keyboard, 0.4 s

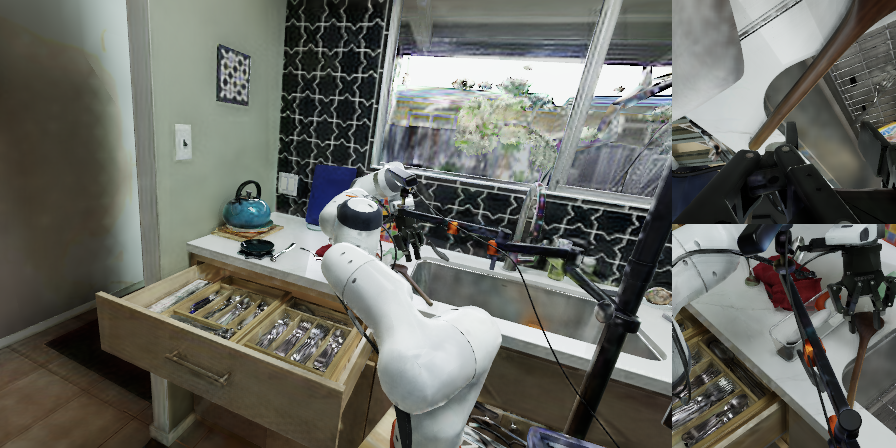R 319 408 1066, 29 88 -38, 78 1 62, 49. Camera 747, 3 28 96, 99 -11 0

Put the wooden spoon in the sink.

> d6 f11 s7 i6 e22 j4
